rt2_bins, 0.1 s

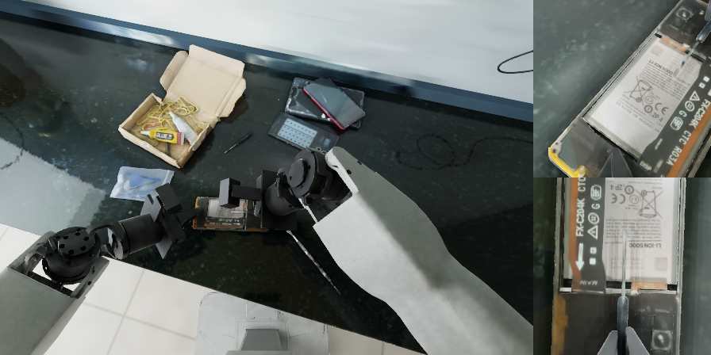R 366 1 28, 0 42 -91, 100 1 0, 4. L 362 128 21, 45 -66 -60, -82 -58 1, 0. Camera 240 -15 524, 38 0 -93, 2 -100 0

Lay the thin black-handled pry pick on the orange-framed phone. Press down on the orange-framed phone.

0 128 128 128 128 128 128 255 128 127 129 125 126 126 255
